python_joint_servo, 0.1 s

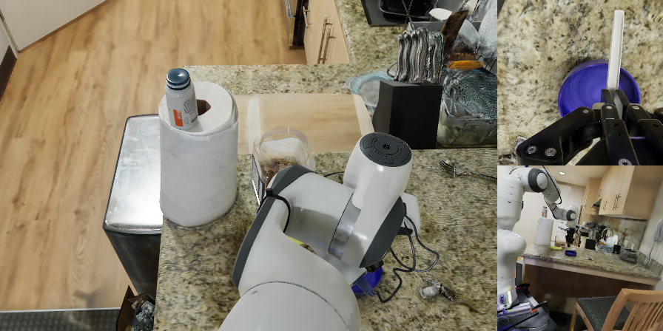R joints 12 5 1 -117 -1 124 24, 560 122 87, 2 0 -100, 21 98 1, 9. Camera 134 7 903, 46 40 -80, 66 -75 1
arm.servo_j([0.205, 0.082, 0.015, -2.047, -0.014, 2.159, 0.420])
arm.gripper.move(0.009)

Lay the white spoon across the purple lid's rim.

arm.servo_j([0.183, 0.205, 0.005, -1.910, -0.007, 2.126, 0.366])
arm.gripper.move(0.000)
